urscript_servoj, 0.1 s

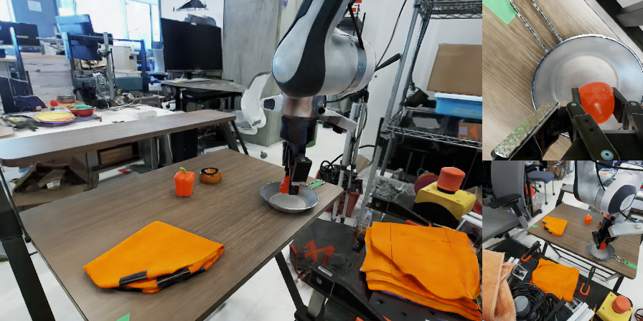R joints -3 36 -7 -123 10 158 -63, 539 -99 48, -2 1 -100, -72 69 2, 37. Camera 253 411 331, 61 -70 -37, -74 -67 5
servoj([-0.0495, 0.6285, -0.1141, -2.1427, 0.1746, 2.7549, -1.1042])
rq_move(148)

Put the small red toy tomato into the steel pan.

servoj([-0.0559, 0.6581, -0.1074, -2.1313, 0.1784, 2.7833, -1.1110])
rq_move(255)
